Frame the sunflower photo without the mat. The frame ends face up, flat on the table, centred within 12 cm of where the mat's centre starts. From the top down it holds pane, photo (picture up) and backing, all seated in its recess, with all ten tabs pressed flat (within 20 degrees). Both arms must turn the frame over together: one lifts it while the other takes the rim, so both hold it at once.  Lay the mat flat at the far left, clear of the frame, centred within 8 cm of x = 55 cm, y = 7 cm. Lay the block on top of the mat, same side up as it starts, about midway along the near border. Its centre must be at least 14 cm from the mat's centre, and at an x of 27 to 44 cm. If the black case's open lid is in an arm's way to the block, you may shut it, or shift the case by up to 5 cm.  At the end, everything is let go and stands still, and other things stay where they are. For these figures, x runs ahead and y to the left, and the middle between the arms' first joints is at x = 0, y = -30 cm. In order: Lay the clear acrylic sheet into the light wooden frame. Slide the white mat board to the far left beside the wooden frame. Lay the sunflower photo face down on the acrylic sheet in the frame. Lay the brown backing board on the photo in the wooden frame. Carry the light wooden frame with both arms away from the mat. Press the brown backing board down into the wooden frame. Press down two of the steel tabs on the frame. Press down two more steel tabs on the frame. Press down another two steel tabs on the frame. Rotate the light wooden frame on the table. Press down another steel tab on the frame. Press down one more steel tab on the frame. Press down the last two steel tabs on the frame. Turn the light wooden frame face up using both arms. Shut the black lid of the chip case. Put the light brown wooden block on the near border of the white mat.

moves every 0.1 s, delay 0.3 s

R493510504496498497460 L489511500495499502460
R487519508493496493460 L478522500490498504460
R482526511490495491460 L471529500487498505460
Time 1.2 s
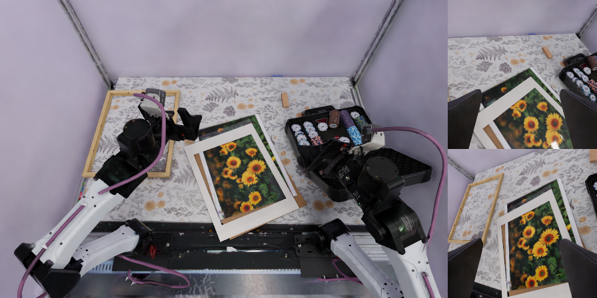C559 R555652343469519593583553517088 L469648370539508592590475464089

R480533514488495488460 L469533497485499506481
R483534514488497487460 L472535493484501505486
R485531513490497487470 L475536492484502505495
R485531513491497487491 L475537492483502506500
R485531513491496486500 L475538492483503507500
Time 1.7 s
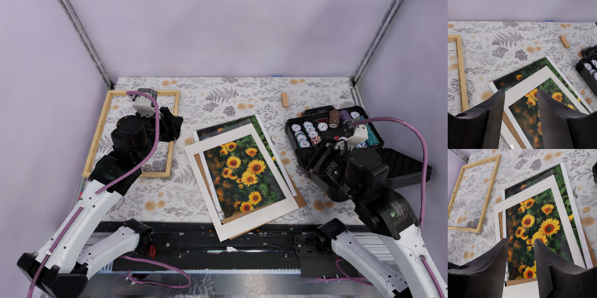C559 R548660346464533587586548517009 L458657372531522592594476474033

R485530512491495486500 L476537493483503507500
R484529513491495486500 L475538494483503507500
R484528512492494487500 L475538495482504507500
R483523511493494488500 L476535495484504506500
R483521511494494488500 L475534495484504506500
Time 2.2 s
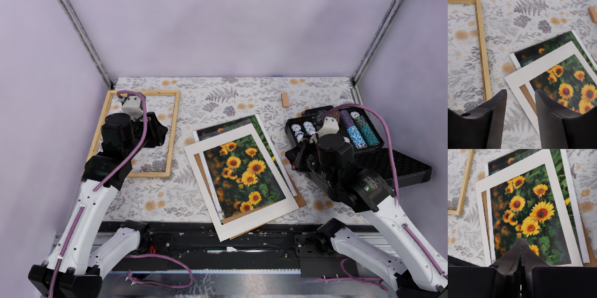C559 R541673351465552578591538515000 L445670371525543587596477483032

R481519512494493489500 L475532495485504506500
R481514513495493490500 L476530495485504506500
R480511515495493490500 L475530496485503506500
R478512514495492490500 L474529496485503506500
R478514513494492490500 L474526497487503506500
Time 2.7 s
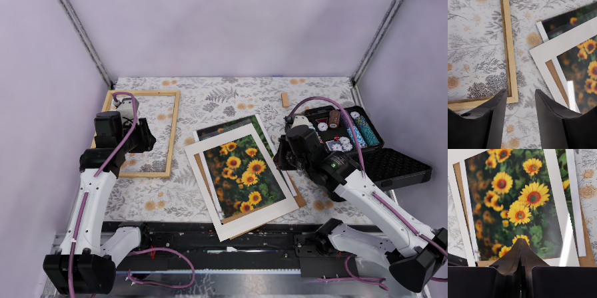C559 R534688355470570565595525516000 L432684370519562576598481491032

R479517511493492490500 L472525498487503506500
R479518511493491490500 L471523499487503506500
R479517510493491490500 L472522500488503506500
R478518509492490490500 L471522501488502506500
R478519509491490490500 L469522501488502507500
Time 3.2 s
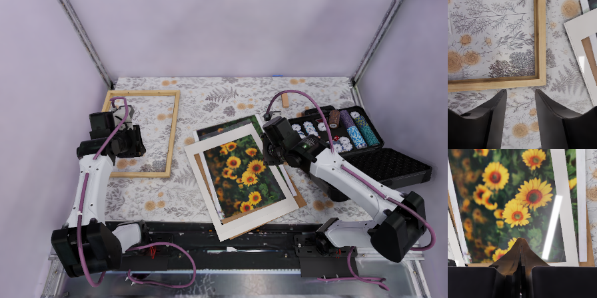C559 R527697360476581554597515520000 L420698368513578561599487496032

R478518508491491490500 L468521501488501508500
R478522508489490489500 L466523502486500509500
R478525506488490488500 L466526503484500510500
R481521504489491489500 L471521504486500509500
R483523502493493492500 L475521505491500507500
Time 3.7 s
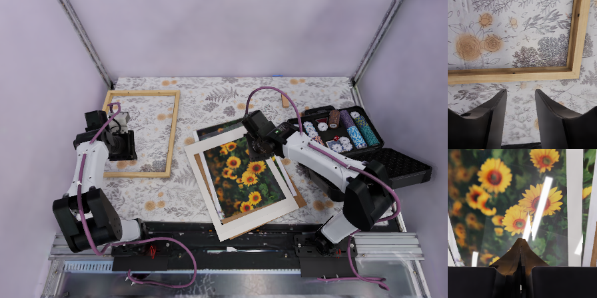C559 R519707365483589542596506526000 L410710367508589545600491499032

R485522500496494496500 L479518505497501505500
R485520500499496498500 L481516507500501503500
R486513502501496500500 L486512508502501502500
R486512503501497501500 L491514507
R487511503502497501500 L495514506
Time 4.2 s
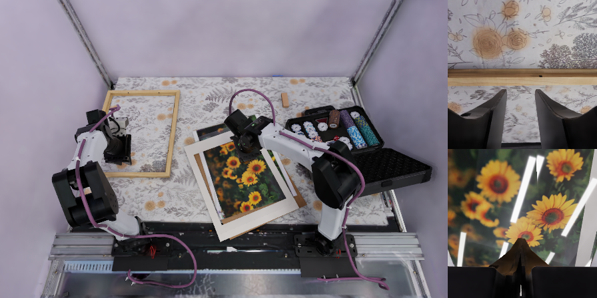C559 R513718367490595531595500531000 L401719369502594534600497501032

R488512502 L496513506
R489513501 L496513505
R491512499 L496511504
R493511499 L496510504
R494511499 L497509503
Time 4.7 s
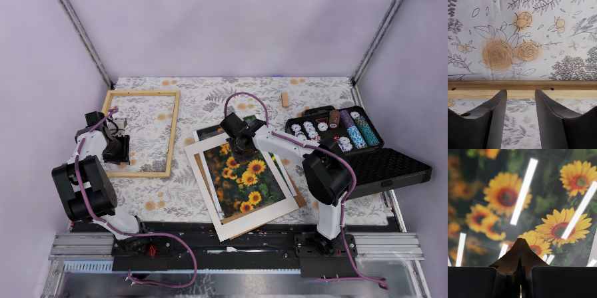C559 R509723369488594532595501533000 L399724370502594534600498500032

R494511498 L498510503
R495511497 L498509502
R497509497 L498507502
R498506496 L499505501
R499504496 L499504500
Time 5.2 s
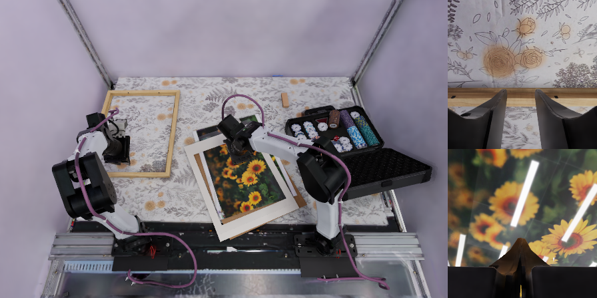C559 R507726370487594533594501533000 L399726372501594535600498500032

R499504496 L499504499
R500504496 L499504499
R500504496 L500503499
R500503496 L500502499
R500503497
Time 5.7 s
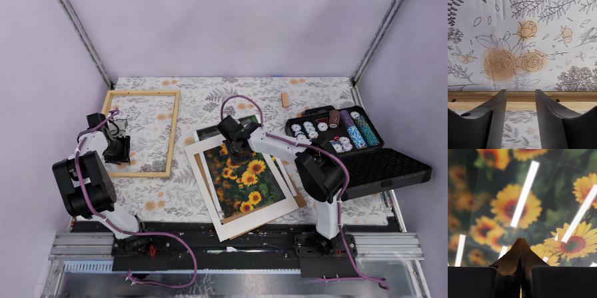C559 R506726370487594533594501534000 L398727372501594535600499500032

R501501499
R502501500
R502500501
R502500501
R502500501
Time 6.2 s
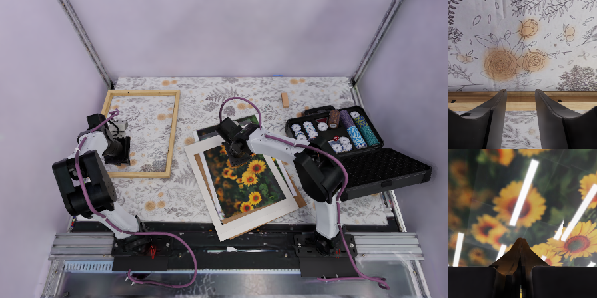C559 R506727369488594532594501535000 L398728372501594534600499500032

hold
L487505501
L473511501
L473511501
L476512503
L483510507502503502500
L489507508503503502500
L493508506503503501500
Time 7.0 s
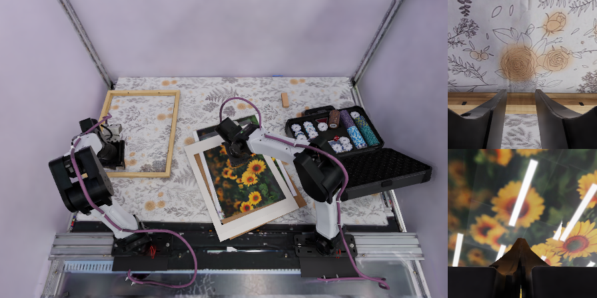C559 R506727369488594532594500534000 L391733369502595531600497503032

L496504504502502501500
L499503503
L500502497
L501502492
L501502487
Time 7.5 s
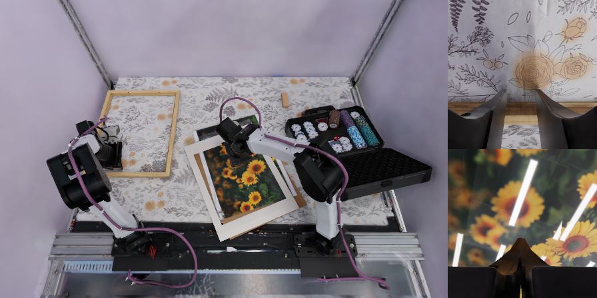C559 R506727369488594532594500534000 L388735371501594534600499500032

L501502483
L500502475
L499502467497499500500
L499502462496499499500
L499502459496500499500
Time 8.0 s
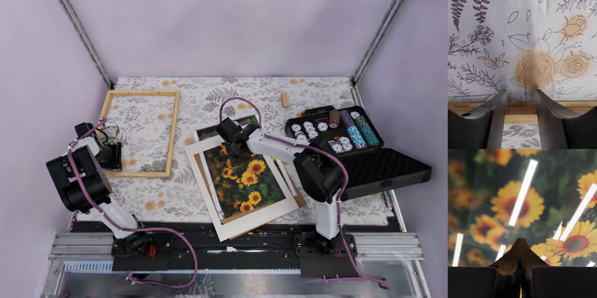C559 R506727369488594532594500534000 L388735369501593537600499499032

L500502459495501499500
L501502459495501499500
L502502459494501499500
L503502459494502499500
L504502467494502499500
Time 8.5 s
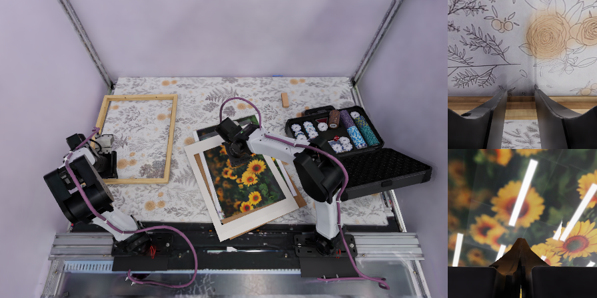C559 R506727369488594532594500534000 L385734359500592539600499501032

L506502475494502498500
L508497488495502498500
L508492495495501498500
L507473506495501498500
L506454515495500498500
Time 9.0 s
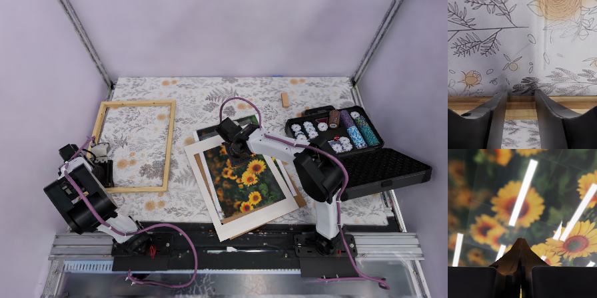C559 R506728369488594532594500534000 L384734352500592539600500500032

L504456516497500500500
L504470510497499500500
L507491495495498498500
L507496491494498498500
L504495496496498499500
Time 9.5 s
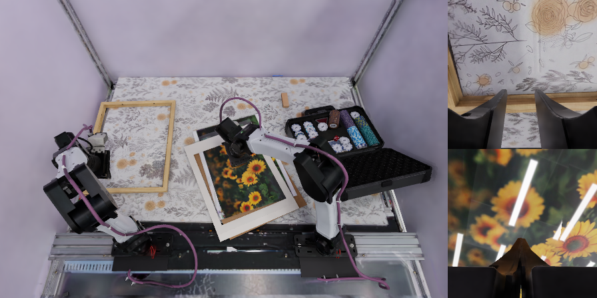C559 R506728369488594532594500534000 L383724358501592539600500498032

L503494498497498500500
L501493500
L500494502
L499496502
L499498501
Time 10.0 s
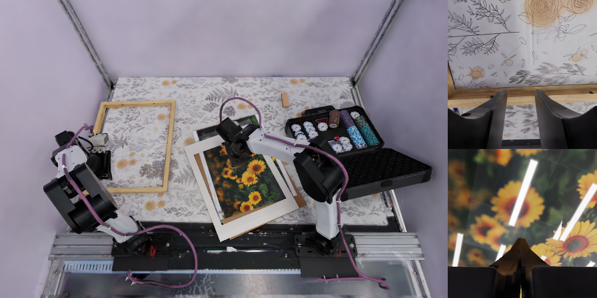C559 R506728369488594532594500534000 L386724355503594534600497499032

hold
L499498501
L499498502
L500499501
L500499501
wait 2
L513498508504497497500
L527497515507494493500
L533496518509492491500
R499503500 L539498521511490488500
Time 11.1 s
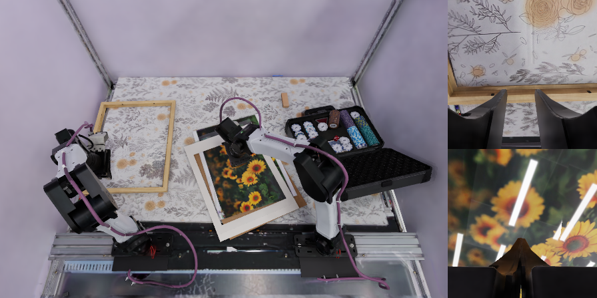C559 R506728369488594532594500534000 L386723356502594534600498500032

R499507500 L542500521511488485500
R498510500 L540502520510489485500
R498510501 L542501522511489484500
R496509503 L543500523512488484500
R496508504 L539500522511489485500
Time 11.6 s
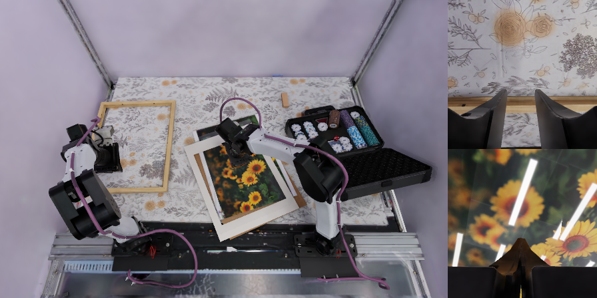C559 R507728368489594532594500534000 L398721363507590543599488509032

R496508503 L541498524512488484500
R497508503 L540497526513487484500
R497508503 L538498524512488485500
R497507503 L539497526512488485500
R497506503 L539495528513487485500
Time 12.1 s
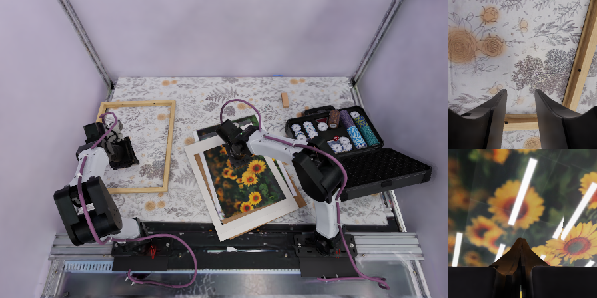C559 R507730368489594532594500534000 L413720370513584553594473519032

R497505503 L536495526512488486500
R498506501 L536495526513487486500
R500507500 L533494528513486486500
R501507498 L530494527513486488500
R501505498 L530498530514485487500
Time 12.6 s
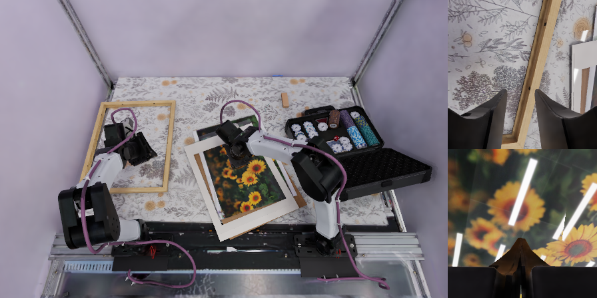C559 R507731369488594532594500534000 L429719377520575563586456525032

R502506497 L526503532514485487500
R503507496 L523507530512486488500
R504508496 L516513528509489491500
R504509495 L510511526507491495500
R504509495 L506510523506494497500
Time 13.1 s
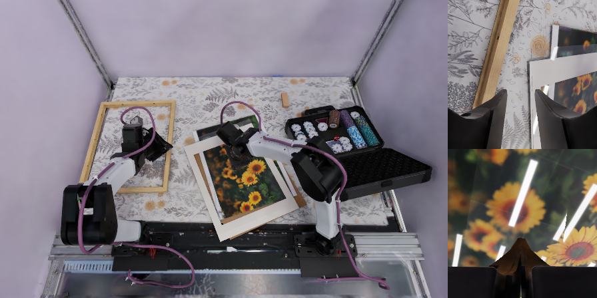C559 R507732369488594533594500534000 L442720384522564573575441529032

R505510494 L504510518505495499500
R505510494 L503508516505497500500
R505510494 L503505515505497500500
R505511494498501498500 L502505514505498500500
R506511493498501498500 L502504514505498500500
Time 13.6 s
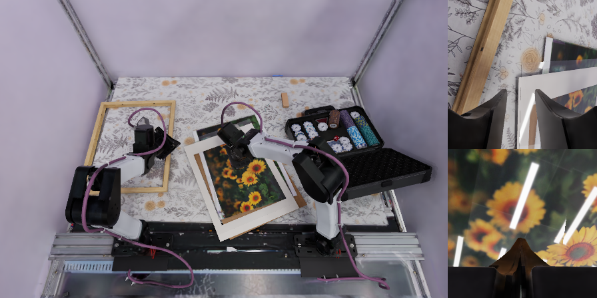C559 R507732369486593534594501534000 L447724390520562576571437532032

R506511493498501498500 L502504515505498500500
R506511493497500497500 L502502514505498501500
R506511493497500497500 L501500513504499501500
R506511493497500497500 L500497512505499501500
R506511493497500497500 L498495511505499500500
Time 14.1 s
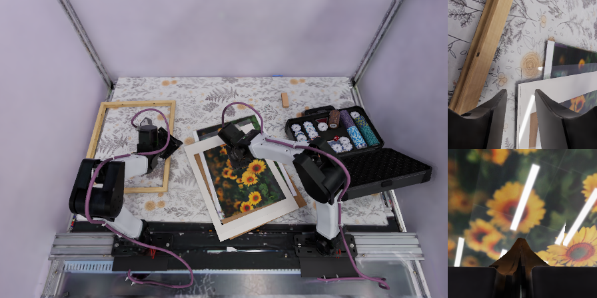C559 R507732369486593535594502534000 L448727392520562576571437533032

R506511493497500497500 L498497509504499500500
R506511493497500497500 L498498508504499500500
R506511493497500497500 L498498508504499500500
R506511493497500497500 L498499508503499500500
R506511493497500497500 L498499506
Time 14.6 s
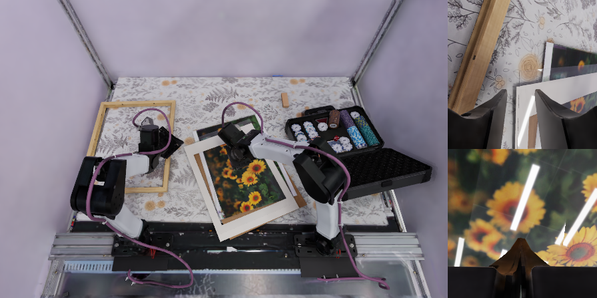C559 R507732369486593535594502534000 L449727393520561577571437532032

R506511493497500497500 L498499504
R506511493497500497500 L498498503
R506511493497500497500 L498498502
R506511493497500497500 L498499500
R506511493497500497500
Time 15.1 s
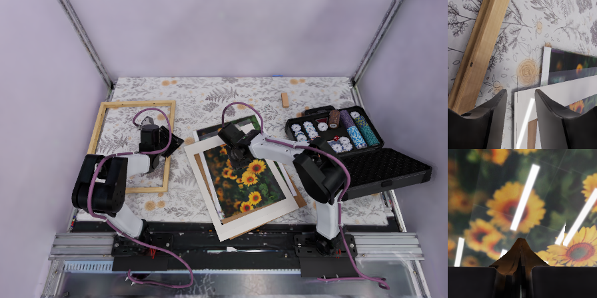C559 R507732369486593535594502534000 L449727395520559579571436530032

R506511493497500497500
R506511493497500497500
R506511493497500497500
R506511493497500497500
R506511493497500497500
R506511493497500497500
R506511493497500497500
R506511493497500497500
R506511493497500497500
R506511493497500497500
R506511493497500497500 L501503499
R506511493497500497500 L502506500
R506511493497500497500 L504508501
R506511493497500497500 L504510501
R506511493497500497500 L505513502
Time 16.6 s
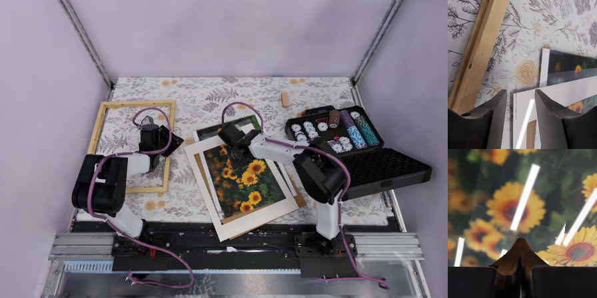C559 R507732369486593535594502534000 L449727395519559579571436530032

R506511493497500497500 L506513502
R506511493497500497500 L507511502
R506511493497500497500 L507511501
R506511493497500497500 L507511500
R506511493497500497500 L506513499
R506511493497500497500 L506515498
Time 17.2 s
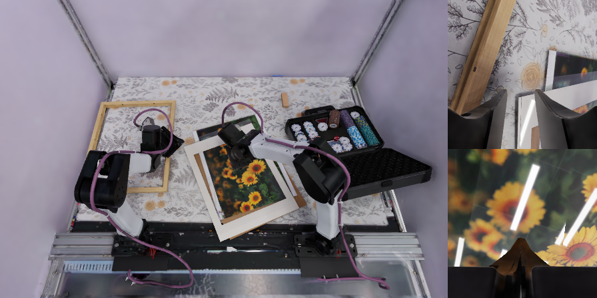C559 R507732369486593535594502534000 L449730396518559578570437532032

R506511493497500497500 L505516497
R506511493497500497500 L505518496
R506511493497500497500 L500500500500500500500
R506511493497500497500 L500500500500500500500
R506511493497500497500
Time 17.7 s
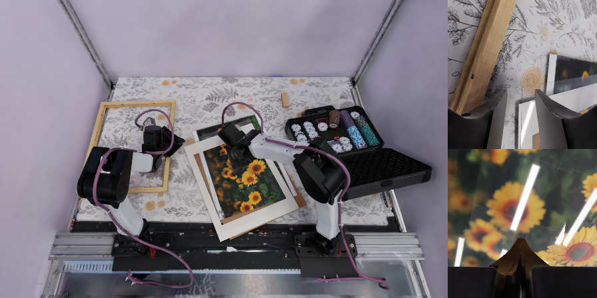C559 R507732369486593535594502534000 L449731398519557580570435530032

R506511493497500497500 L500501498
R506511493497500497500 L501503497
R506511493497500497500 L501505496
R506511493497500497500 L502508495
R506511493497500497500 L502510494
R506511493497500497500 L503512493498500500500
R506511493497500497500 L503514492
R506511493497500497500 L504516491
R506511493497500497500 L504518490
R506511493497500497500 L505521489497501501500
R506511493497500497500 L505523487496501501500
